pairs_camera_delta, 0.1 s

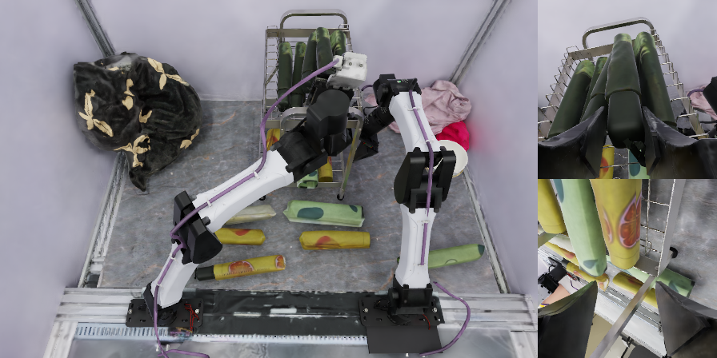R 227 -76 996, -53 43 73, 84 33 42, 59. L 130 -221 762, 9 -89 45, 99 14 8, 35. Camera 962, -2 -51 -86

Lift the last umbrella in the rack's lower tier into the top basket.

R: position x=+0 y=+0 z=+0 rotation rx=+0.0 ry=-0.1 rz=+0.0 | L: position x=+2 y=-2 z=-5 rotation rx=+0.6 ry=+1.2 rz=+0.9 grip=+17
